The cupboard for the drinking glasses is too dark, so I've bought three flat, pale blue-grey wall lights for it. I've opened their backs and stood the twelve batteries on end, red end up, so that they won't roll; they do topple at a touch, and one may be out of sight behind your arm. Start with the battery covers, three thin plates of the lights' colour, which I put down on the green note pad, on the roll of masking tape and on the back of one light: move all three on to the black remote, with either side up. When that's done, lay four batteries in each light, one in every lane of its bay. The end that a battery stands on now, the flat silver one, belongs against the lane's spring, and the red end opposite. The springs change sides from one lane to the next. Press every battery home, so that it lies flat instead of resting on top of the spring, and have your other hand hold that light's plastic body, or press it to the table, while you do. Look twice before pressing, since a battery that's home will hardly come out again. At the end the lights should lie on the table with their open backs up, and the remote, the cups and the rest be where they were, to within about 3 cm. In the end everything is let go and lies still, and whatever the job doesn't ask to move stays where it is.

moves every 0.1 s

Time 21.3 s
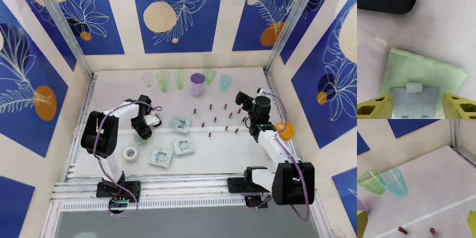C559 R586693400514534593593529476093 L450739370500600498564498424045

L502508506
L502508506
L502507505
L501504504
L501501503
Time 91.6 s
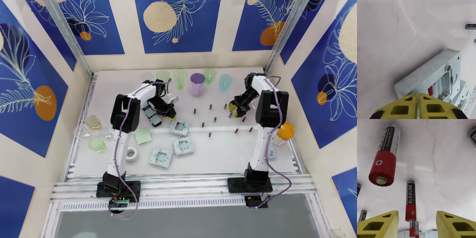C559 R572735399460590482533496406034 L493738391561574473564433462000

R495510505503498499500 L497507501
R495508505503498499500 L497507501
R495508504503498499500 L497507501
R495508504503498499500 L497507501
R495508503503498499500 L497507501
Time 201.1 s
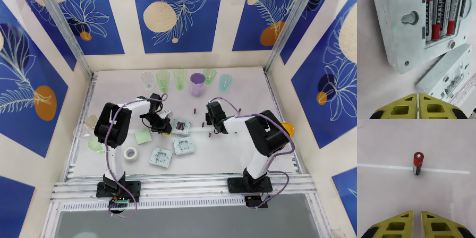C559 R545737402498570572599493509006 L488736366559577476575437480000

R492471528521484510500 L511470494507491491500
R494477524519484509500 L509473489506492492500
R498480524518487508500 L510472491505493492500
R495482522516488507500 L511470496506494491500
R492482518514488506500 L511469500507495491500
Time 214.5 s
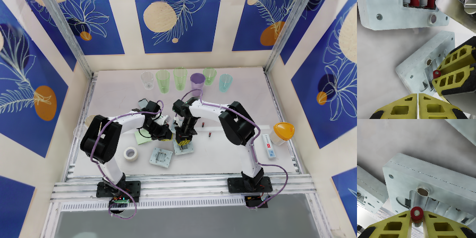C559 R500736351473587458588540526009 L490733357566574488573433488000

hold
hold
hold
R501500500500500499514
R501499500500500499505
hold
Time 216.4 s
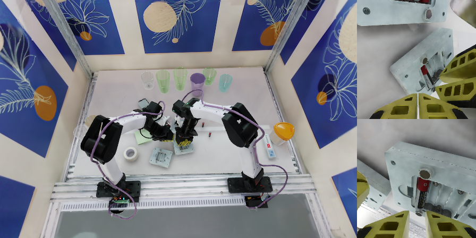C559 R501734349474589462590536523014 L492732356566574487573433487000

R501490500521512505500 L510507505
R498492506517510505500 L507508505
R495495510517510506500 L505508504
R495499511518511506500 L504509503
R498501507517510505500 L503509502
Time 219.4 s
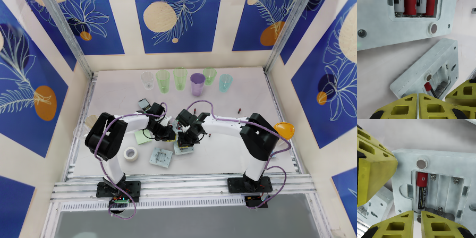C559 R501734349464593493591537518006 L494737358566574488573433487000

R501512500 L493512493498500504500
R501513499 L493511493498500504500
R503515498498500497500 L493510493498500503500
R504517498497500496500 L493510492498500503500
R507521496497501494500 L493510492498500503500
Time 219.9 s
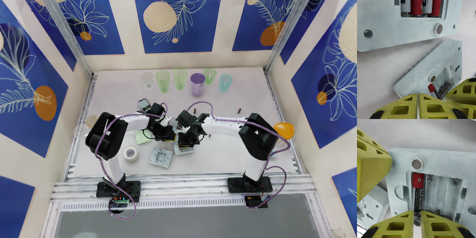C559 R501736349464593492591537518006 L494737358566575488573433487000

R510525494496501492500 L494509492498500503500
R510523494496501493500 L493509492498500503500
R513525492495500492500 L493509492498500503500
R515527490495500490500 L494509492498500503500
R515526490495500490500 L493509493498500503500
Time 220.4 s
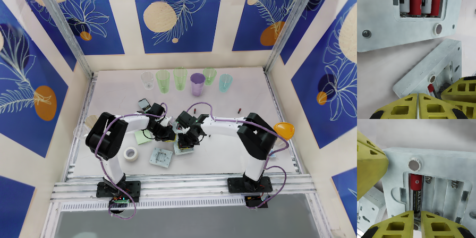C559 R501738349465593492592536518006 L494737358566574488573433487000

R515525491495501490500 L493509493498500503500
R513520492495501492500 L493509493498500503500
R510516493496500494500 L493509493498500504500
R508514494496500495500 L493509493498500504500
R507512495496500496500 L493509493498500504500
R505510496497501496500 L493509493498500504500
R504508497497501497500 L493509493497500504500
R504507498498501497500 L493509493497500504500
R504507498498500497500 L493509493498500504500
R504508498498501497500 L493509493498500504500
R504508498498501497500 L493509493498500503500
R504508498498501497500 L493509493498500503500
R504508498498501497500 L493509493498500503500
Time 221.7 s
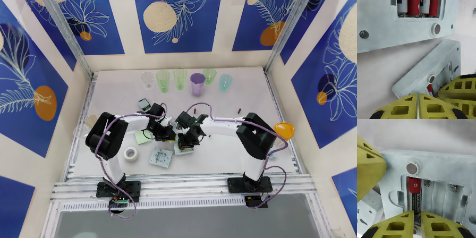C559 R501738349465593492592536518006 L494737358567573488572432486000

R504507498498500498500 L493508494498500504500
R504507497498500498500 L493508494498500504500
R503507497498500498500 L493508494498499504500
R504507498498500498500 L493508494498500504500
R503507498498500498500 L493508494498500504500
R503507498498500498500 L493508494498500504500
R503506498498500498500 L493508494498500503500
R503506498498500498500 L493508494498500503500
R504507498498500498500 L493508494498500504500
R504507498498500498500 L493508494498500504500
R503500499499500499500 L493508494498499504500
R502494500500500500500 L493508494498500504500
R502488500 L493508494498500504500
R501481500 L493508494498500503500
R501471500 L493508494498500503500
R501461500 L493508494498500504500
R512456505499501498500 L493508494498500504500
R523452511498502497500 L493508494498499504500
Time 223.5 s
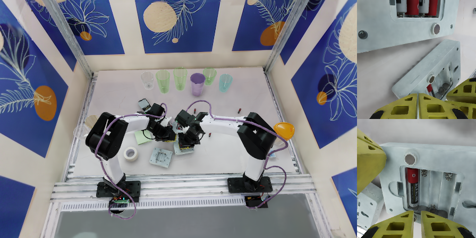C559 R503735348470595489594531516006 L494737358567573488572432486000

R533451515497502496500 L493508494498500504500
R529458513498502498500 L493508494498500504500
R532463510498500498500 L493508494498500504500
R536466508498499498500 L493508494498500504500
R541465512497499498500 L493508494498500504500
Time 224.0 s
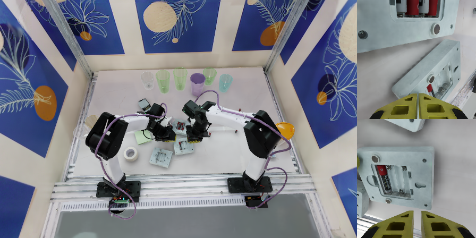C559 R516729353478596484597524510006 L494737358567573489572432486000

R531466512 L493508494498500504500
R531468510500498500500 L493508494498500504500
R534470509499497499500 L493508494498500504500
R541469511499498498500 L493508494498500504500
R534471512 L493508494498500504500
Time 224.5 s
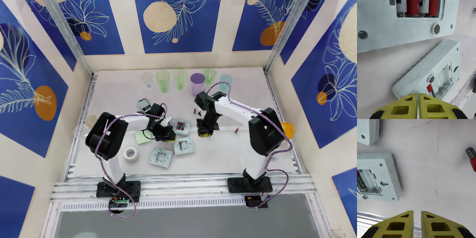C559 R529725359482596480598519506006 L494737358567573489572432486000

R535475509500498499500 L493508494498500504500
R537477508499497498500 L493508494498500504500
R543477511498498497500 L493508494498500504500
R535479510 L493508494498500504500
R535483508498498497500 L493508494498500504500
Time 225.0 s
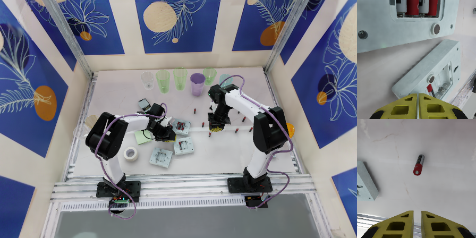C559 R542722365486597479599515504006 L494737358567573489572432486000

R537487507496497496500 L493508494498500504500
R544489509495498495500 L493508494498500504500
R536489507496499496500 L493508494498500504500
R536490506496498496500 L493508494498500504500
R537490506495498495500 L493508494498500504500
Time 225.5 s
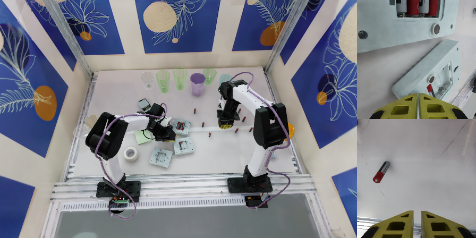C559 R555723369491596474599510502006 L494737358567573489572432486000

R541491508495498495500 L493508494498499504500
R536491506496499496500 L493508494498500504500
R531492503496498496500 L493508494498500504500
R526492501495498496500 L493508494498500504500
R524492502495498496500 L493508494498500504500
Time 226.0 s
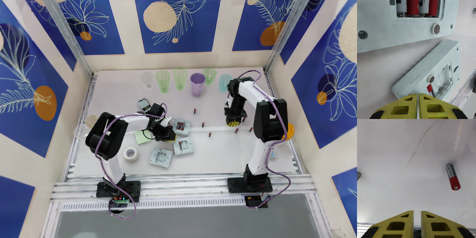C559 R566726374496595470600504500006 L494737358567573489572432486000

R523492501496499497500 L493508494498500504500
R520490499496499497500 L493508494498500504500
R517489498497499498500 L493508494498500504500
R515489499497499498500 L493508494498500504500
R514489498497499498500 L493508494498500504500
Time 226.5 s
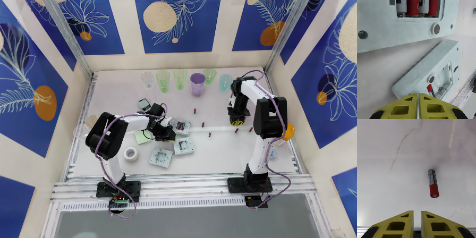C559 R572728375499595468600501500006 L494737358567573489572432486000

R514489499497500498500 L493508494498500504500
R514489498497500499500 L493508494498500504500
R512488498497500499500 L493508494498500504500
R509487496 L493508494498500504500
R507486496 L493508494498500504500
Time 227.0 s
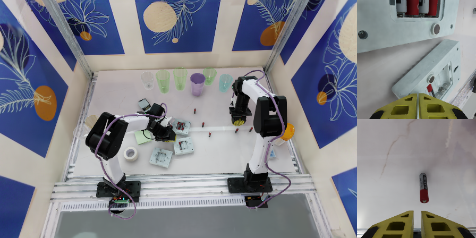C559 R574729376501594467600499500006 L494737358567573489572432486000

R505485495 L493508494498499504500
R505485495 L493508494498500504500
R505485495 L493508494498500504500
R505488495 L493508494498500504500
R504491494 L493508494498500504500
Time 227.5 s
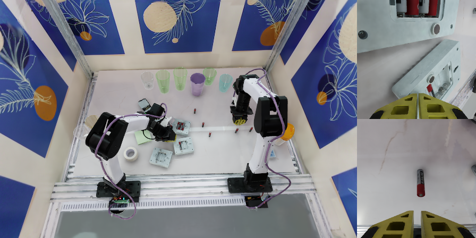C559 R575727376501594465600499500006 L494737358567573489572432486000

R502494495 L493508494498500504500
R500495498 L493508494498500504500
R499496501 L493508494498500504500
R499497502 L493508494498500504500
R500498502 L493508494498500504500
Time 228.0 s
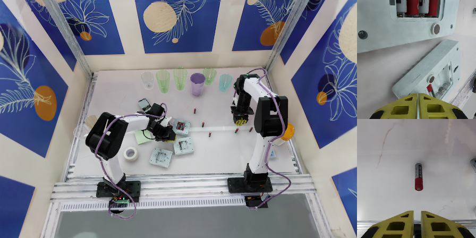C559 R576726375501593464600499500006 L494737358567573489572432486000

L493508494498500504500
L493508494498500504500
L493508494498500504500
L493508494498500504500
L493508494498500504500
R500508500501500500529 L493508494498500504500
R501516499501500500529 L493508494498500504500
R501519499501500500515 L493508494498500504500
R502523499 L493508494498500504500
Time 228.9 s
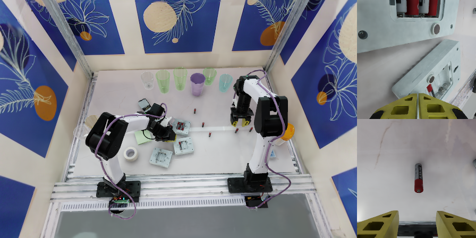C559 R576728374501593463600499500034 L494737358567573489572432486000

R502522502 L493508494498499504500
R502522502 L493508494498500504500
R501521502 L493508494498500504500
R501521502 L493508494498500504500
R501521501 L493508494498499504500
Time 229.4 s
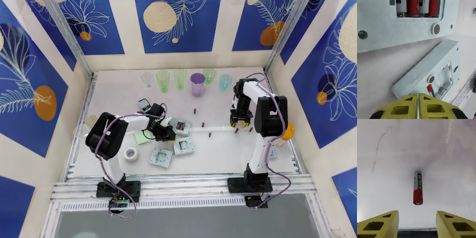C559 R576731374501593464600499500034 L494737358567573489572432486000

R501522500 L493508494498500504500
R501522500 L493508494498500504500
R501519500 L493508494498500504500
R501516501 L493508494498500504500
R501515500 L493508494498500504500
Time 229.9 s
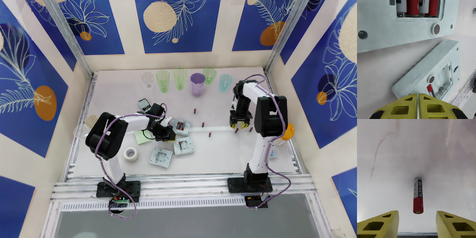C559 R576733374501594466600499500034 L494737358567573489572432486000

R501515499 L493508494498500504500
R501515499 L493508494498499504500
R501515498 L493508494498500504500
R501513498 L493508494498500504500
R500510499 L493508494498499504500
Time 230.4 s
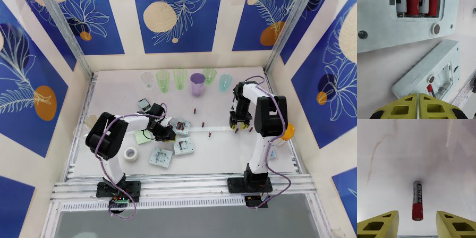C559 R576736374501594466600499500034 L494737358567573489572432486000

R500507500 L493508494498500504500
R500504500 L493508494498500504500
L493508494498500504500
L493508494498499504500
L493508494497500504500
L493508494498500504500
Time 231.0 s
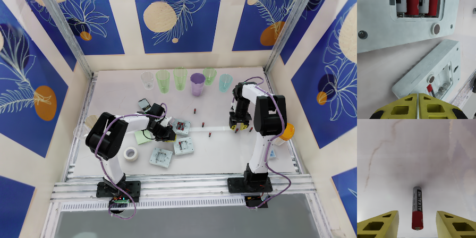C559 R576737374501594465600499500034 L494737358567573489572432486000

R500500498499500500466 L493508494498500504500
R500500499499500500466 L493508494498499504500
R500500499499500500487 L493508494498500504500
R500500499499500500492 L493508494498500504500
R500500499500500500492 L493508494498500504500
R500500499500500500492 L493508494497500504500
L493508494498500504500
L493508494498500504500
L493508494498499504500
L493508494498500504500
R500495499 L493508494498500504500
R500490499 L493508494498499504500
R500480499 L493508494498499504500
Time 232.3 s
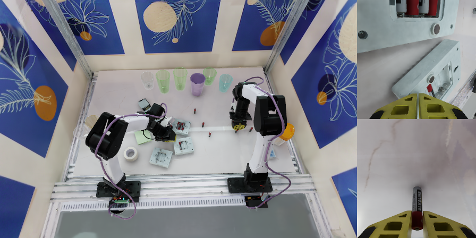C559 R576737374501594465600499500009 L494737358567573489572432486000

R500470499 L493508494498500504500
R491464497508500502492 L493508494497500504500
R483461497517499503492 L493508494497500504500
R472462493524499504492 L493508494498500504500
R462465495528499505492 L493508494498499504500
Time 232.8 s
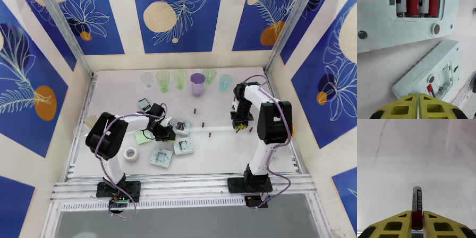C559 R574728369502597474600499502009 L494737358567573489572432486000

R454474500530500506492 L493508494498499504500
R450479503531501507492 L493508494497500504500
R461484508525503507492 L493508494497500504500
R459484510526504508492 L493508494498499504500
R456485510527504509492 L493508494498499504500
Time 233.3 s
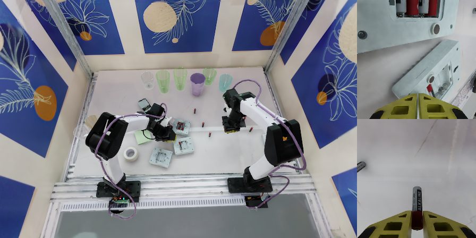C559 R560725364499600498600501506009 L494737358567573489572432486000

R460486508524503508492 L493508494498500504500
R456483509526503509492 L493508494497499504500
R455483511528504509492 L493508494498499504500
R458484510527504508492 L493508494497500504500
R455483509528504509492 L493508494498499504500
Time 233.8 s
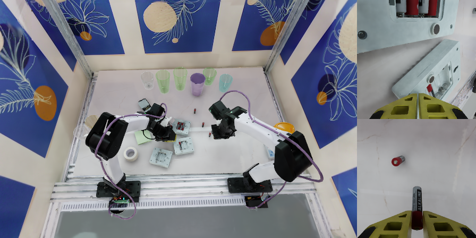C559 R546725359496598518599503511009 L494737358567573489572432486000

R453483511529506511492 L493508494498500504500
R456484511527505511492 L493508494497500504500
R453483511528505512492 L493508494497499504500
R451482512530506514492 L493508494497499504500
R454481511528505514492 L493508494498499504500
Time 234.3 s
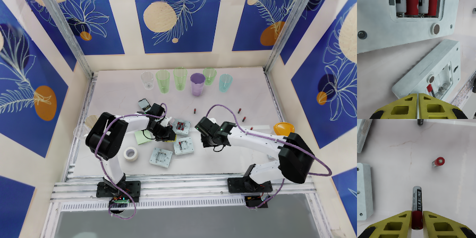C559 R533727355493592539599501515009 L494737358567573489572432486000

R452483510529506515492 L493508494498500504500
R450485510530506516492 L493508494498499504500
R455487509526505515492 L493508494497499504500
R457488508524505515492 L493508494497499504500
R460485510524506516492 L493508494498500504500
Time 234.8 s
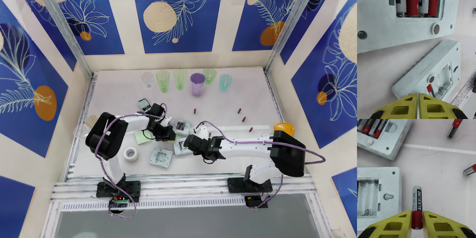C559 R522730353489579560599501516009 L494737358567573489572432486000

R459486507523505516492 L493508494498500504500
R466486506519504515492 L493508494497499504500
R470484507518504515492 L493508494497499504500
R473484507517504515492 L493508494498500504500
R474486505515502514492 L493508494497499504500
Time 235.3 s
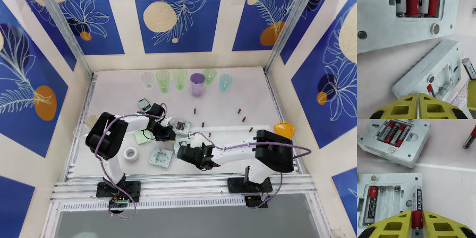C559 R515732353487568572599502517009 L494737358567573489572432486000

R475486504514502514492 L493508494497499504500
R476485504513502514492 L493508494497499504500
R476485503512502514492 L493508494498500504500
R477486502512502513492 L493508494497500504500
R479486501510502513492 L493508494497499504500
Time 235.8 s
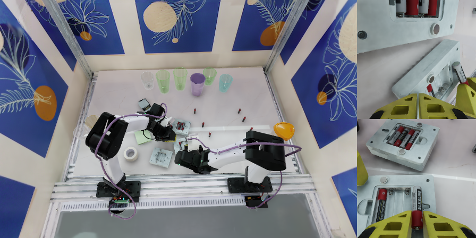C559 R511734353485561578598503517009 L494737358567573489572432486000

R481484501509502512492 L493508494498499504500
R484484502506501512492 L493508494498499504500
R485484502505501511492 L493508494497500504500
R486484502505501511492 L493508494497499504500
R487484502505501510492 L493508494498499504500
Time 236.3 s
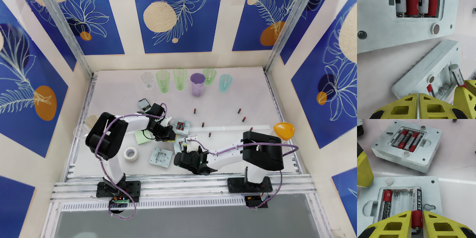C559 R510734353483558580598505517009 L494737358567573489572432486000

R487484501505501510492 L493508494498499504500
R489486501504501509492 L493508494497499504500
R491489500503501507492 L493508494497499504500
R494492501502501505492 L493508494497499504500
R496494501501501504492 L493508494497499504500
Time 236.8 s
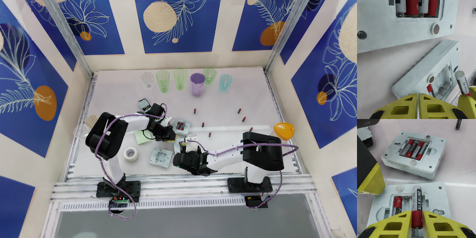C559 R507731353481554582598510517009 L495737358567573489572432486000

R497496500 L493508494497499504500
R498497500 L493508494497499504500
R498497500 L493508494497499504500
R499498500 L493508494497499504500
R499498500 L493508494497499504500
R499498500 L493508494497500504500
R499498500 L493508494497499504500
R499498500 L493508494497499504500
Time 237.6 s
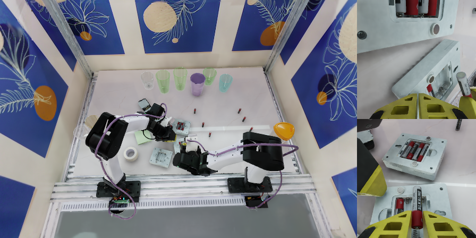C559 R507730353480553582598512516009 L495737358567573489572432486000

R499498500 L493508494498499504500
L493508494497499504500
L493508494497500504500
L493508494497500504500
L493508494497499504500
R497501499 L492508494498499504500
R496502499500501500492 L492508494498499504500
R492504498 L492508494497499504500
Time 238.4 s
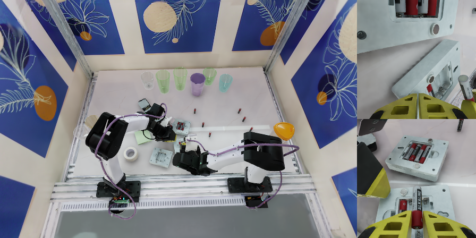C559 R506729353479553582598514516009 L495737358567573489572432486000

R491507497 L492508494497499504500
R495511498500502497492 L493508494497499504500
R499515498500502496492 L492508494497499504500
R501515499500502495492 L492508494497499504500
R502516499500502495492 L492508494497499504500
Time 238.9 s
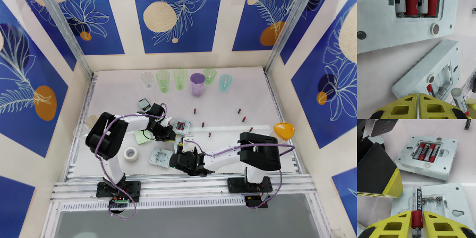C559 R502729352478552582597517515009 L495737358567573489572432486000

R502516500500501495492 L492508494497499504500
R504517500500501495492 L492508494497499504500
R504518500500501495492 L492508494497499504500
R504516500500501496492 L492508494497499504500
R504514500500501496492 L492508494497499504500
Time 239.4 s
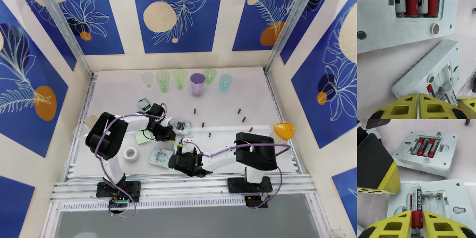C559 R502732352479553582598515515009 L495737358567573489572432486000

R503511500 L492508494497499504500
R503511501 L492508494497499505500
R503510501 L492508494497499505500
R503511500501501497492 L492508494497499504500
R502508500 L492508494497499504500
R501505500 L492508494497499504500
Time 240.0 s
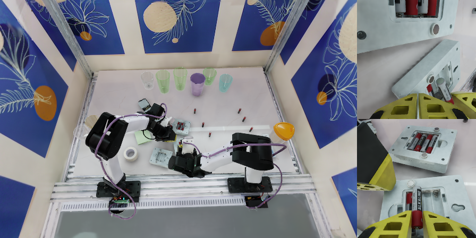C559 R503734352481553582598513514009 L495737358567573489572432486000

L492508494497499504500
L492508494497499504500
L492508494497499504500
L492508494497499504500
L492508494497499504500
L492508494497499505500
L492508494497499504500
R501501500499500500514 L492508494497499504500
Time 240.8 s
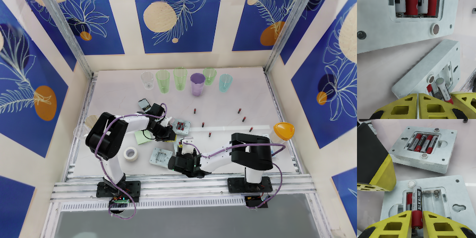C559 R503734352481553583598513514010 L495737358567573489572432486000

R501501500499500500505 L492508494497499504500
L492508494497499504500
L492508494497499504500
L492508494497499504500
L492508494497499505500
L492508494497499505500
R501496500 L492508494497499504500
R501491500 L492508494497499504500
R501488500 L492508494497499504500
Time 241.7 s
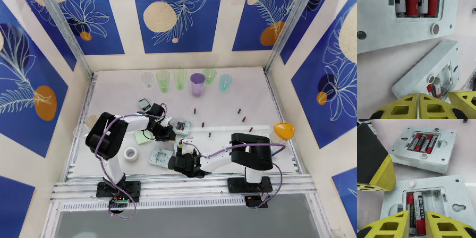C559 R503734352481553583598513514014 L495737358567573489572432486000

R501484500 L492508494497499504500
R500482501499498500500 L492508494497499504500
R498482501498496499500 L492508494497499504500
R497485502495492497500 L492508494497499504500
R497489502493488495500 L492508494497499504500
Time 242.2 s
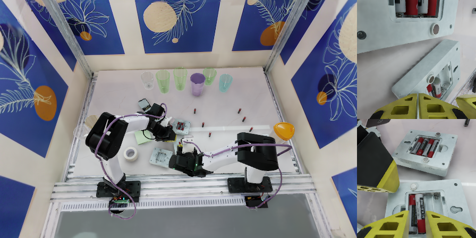C559 R503731352479554581598513517014 L495737358567573489572432486000

R498492504490484493500 L492508494497499505500
R500496504488481491500 L492508494497499505500
R501502502487478489500 L492508494497499504500
R501507499486476488500 L492508494497499504500
R501510496487476488500 L492508494497499504500
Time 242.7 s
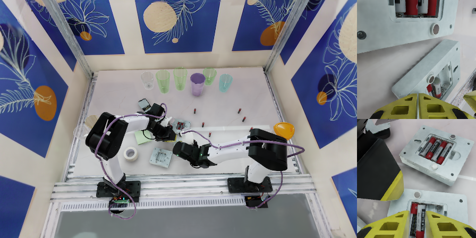C559 R502730355470566569594508533014 L495737358567573489572432486000

R501511494487477489500 L492508494497499504500
R500508493490481492500 L492508494497499504500
R499506494492485494500 L492508494497499504500
R498501495495489497500 L492508494497499504500
R498498496497492499500 L492508494497499504500
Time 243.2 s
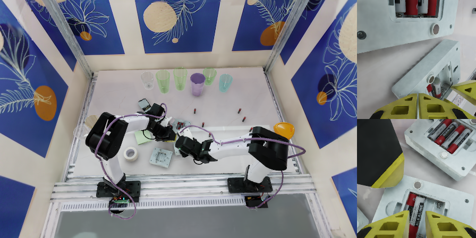C559 R502734354467575557588504547014 L495737358567573489572432486000

R499496497498495500500 L492508494497499505500
R499496498498496500500 L492508494497499505500
R500495499498497500500 L492508494497499504500
R500495499498497501500 L492508494497499504500
R499494500 L492508494497499504500
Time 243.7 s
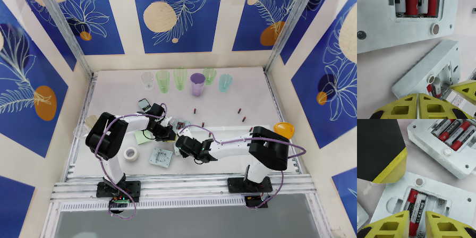C559 R502735353466576555587504549014 L495737358567573489572432486000

R499494500 L493508494497499504500
R499496500 L492508494497499504500
L492508494497499504500
L492508494497499504500
L492508494497499504500
